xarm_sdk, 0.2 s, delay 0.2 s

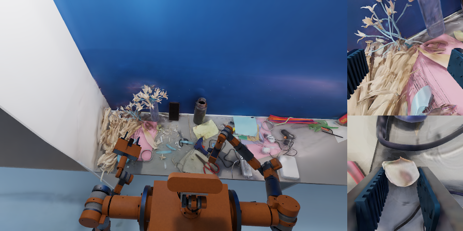R 394 -200 25, -1 -1 -100, 90 -43 -1, 26. L 465 358 148, 95 -5 -31, -19 -88 -43, 77. Camera -91 47 1273, 55 3 -84, 5 -100 -1
right.set_servo_cartesian([394.2, -199.7, 25.5, -179.5, 0.7, 64.3])
right.set_gripper_position(251)
left.set_servo_cartesian([464.7, 358.1, 147.8, -125.4, -58.1, -62.1])
left.set_gripper_position(740)

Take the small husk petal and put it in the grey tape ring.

right.set_servo_cartesian([417.9, -158.0, 73.1, -177.8, -3.4, 85.4])
right.set_gripper_position(0)
left.set_servo_cartesian([448.6, 241.1, 150.4, -106.1, -42.8, -94.5])
left.set_gripper_position(531)
